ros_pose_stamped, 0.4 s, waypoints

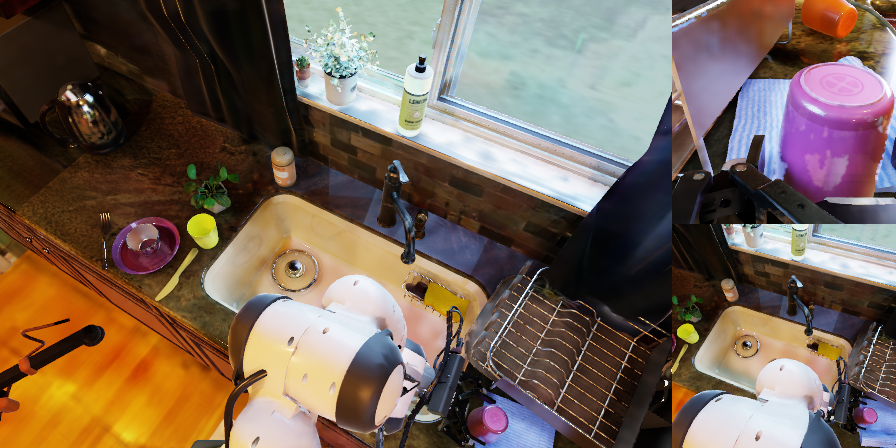R 388 -229 35, 12 -94 -32, -99 -13 1, 90. Camera 78 -28 1074, 46 29 -84, 54 -84 0
pose: {position: {x: 0.3883, y: -0.2292, z: 0.0350}, orientation: {x: 0.611, y: -0.533, z: 0.438, w: 0.388}}
gripper: {position: 0.0898}

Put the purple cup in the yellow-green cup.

pose: {position: {x: 0.3901, y: -0.2322, z: 0.0321}, orientation: {x: 0.609, y: -0.533, z: 0.440, w: 0.389}}
